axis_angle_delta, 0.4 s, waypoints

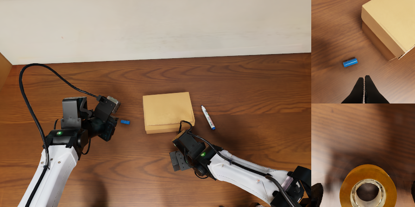R 241 -79 17, 32 9 -94, 28 -96 0, 92. L 339 178 166, 54 -42 -73, -58 -81 3, 0. Camera 43 31 792, 50 0 -87, -4 -100 -2

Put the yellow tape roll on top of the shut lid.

right position: 0.0 0.0 0.0; gripper: 9.2
left position: 0.1 -0.1 0.2; rotation: -0.51 -0.55 -0.67 0.6
